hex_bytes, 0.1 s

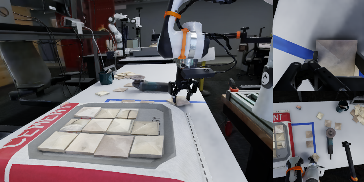R 201 293 709, -7 99 9, -97 -5 -22, 68. Camera 310, -2 31 95, 100 6 0

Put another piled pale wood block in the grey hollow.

7FD80F7A5800800800741
